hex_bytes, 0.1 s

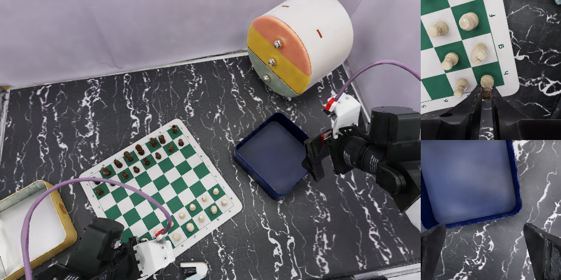R 260 598 228, -34 74 58, 87 0 50, 92. L -171 704 -8, 41 90 16, 35 1 -94, 12. Camera 754, 0 92 40, 100 0 0

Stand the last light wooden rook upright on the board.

80080080080080080000C80680481E7C181C7E6FFF
